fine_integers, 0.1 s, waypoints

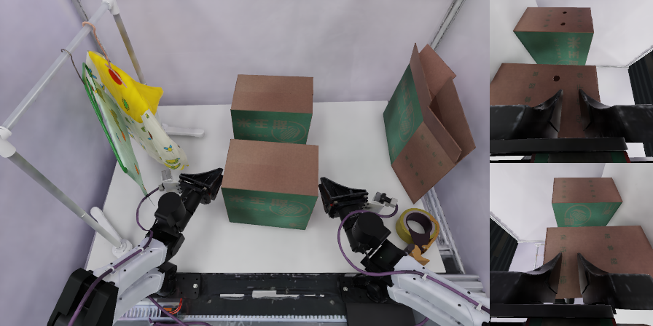R 250 -158 200, 98 19 -5, -5 0 -100, 32. L 283 152 196, 93 -37 -6, 6 -2 100, 31. Camera -147 24 953, 53 5 -85, 3 -100 -5
25015,-15791,19951,-13261,11049,-10466,3161,28287,15190,19558,14118,9639,9024,3124

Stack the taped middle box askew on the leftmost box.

25006,-14195,20206,-13195,10985,-10412,3092,28100,13743,19535,14075,9664,9100,3016
